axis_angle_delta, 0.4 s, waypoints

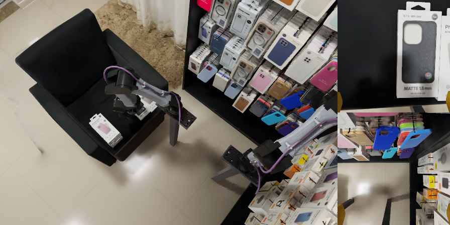R 279 -258 612, 47 -1 -88, 1 -100 2, 93. L -116 454 134, 9 37 -92, 100 -5 8, 92. Camera -346 -40 1473, 26 22 -94, 65 -76 0

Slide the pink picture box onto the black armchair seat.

right position: 0.0 0.0 0.0
left position: -13.3 3.7 3.9; rotation: 0.40 0.92 -0.06 14.3; gripper: 9.3
